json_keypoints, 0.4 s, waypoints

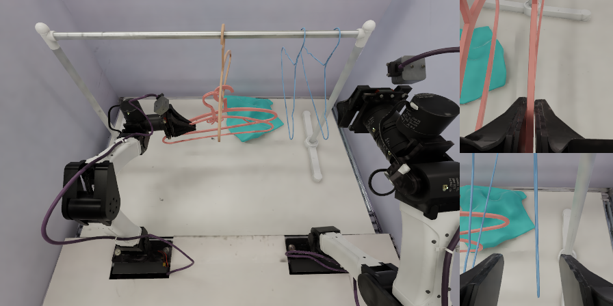R 255 -289 475, 98 1 -18, 1 -100 0, 43. L 375 129 244, 12 -99 -1, -99 -12 1, 4. Camera -105 14 851, 52 -2 -86, -2 -100 2
{"right": {"points": [137.5, -290.0, 497.0, 255.1, -256.9, 475.1, 255.8, -320.2, 475.1]}, "left": {"points": [361.0, 248.4, 244.8, 363.5, 127.8, 244.0, 387.3, 130.7, 243.7]}}

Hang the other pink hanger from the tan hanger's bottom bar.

{"right": {"points": [134.4, -289.1, 498.5, 252.3, -256.0, 477.2, 252.7, -320.4, 477.0]}, "left": {"points": [372.3, 230.2, 228.5, 379.5, 110.0, 227.8, 399.3, 112.9, 227.6]}}
